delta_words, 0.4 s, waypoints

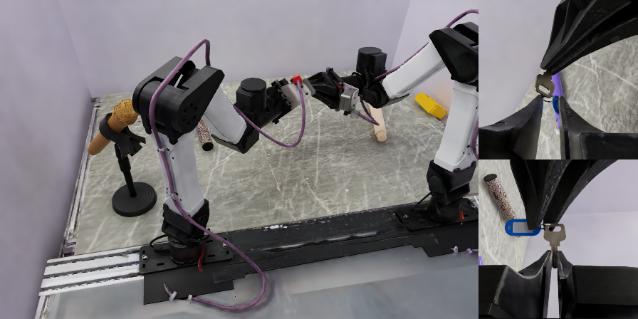R 160 491 870, -98 3 -22, -3 -100 4, 6. L 121 503 846, 64 -2 77, 59 64 -48, 19. Camera 687, 0 65 76, 100 1 0

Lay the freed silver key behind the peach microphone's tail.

R right 0 tipaway 0 close 6 L near 2 tipnear 10 cw 11 tipright 10 close 5
